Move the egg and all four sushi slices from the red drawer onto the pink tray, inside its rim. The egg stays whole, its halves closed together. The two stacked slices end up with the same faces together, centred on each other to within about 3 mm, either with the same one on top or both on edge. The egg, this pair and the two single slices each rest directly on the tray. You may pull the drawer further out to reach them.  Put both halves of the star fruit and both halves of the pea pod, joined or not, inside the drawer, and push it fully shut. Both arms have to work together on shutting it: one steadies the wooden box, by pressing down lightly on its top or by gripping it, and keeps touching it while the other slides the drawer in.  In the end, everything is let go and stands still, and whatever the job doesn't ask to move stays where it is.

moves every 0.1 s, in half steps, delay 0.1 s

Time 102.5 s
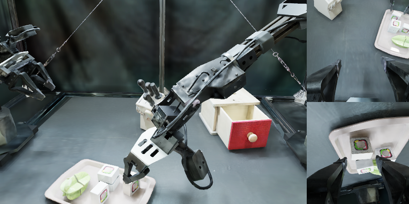C524 R489594360457590512453489412045 L432560404576565501503498400069

R506512504
R502506504
R502504502
hold
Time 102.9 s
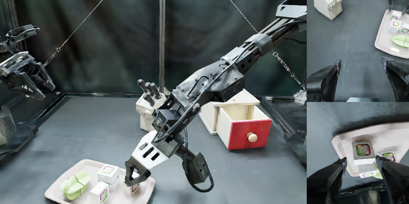C524 R490596361458590512453490412045 L432560404576565501503498400069

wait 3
R502476502
R504450502
R516412505
R522380507
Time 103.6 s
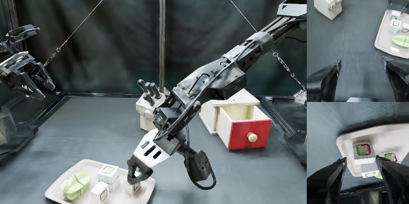C524 R492594362461591514452492412045 L432560404576565501503498400069

R540384524494508502500
R554404539492514498500
R561438552488522495487
R562462560488526493487
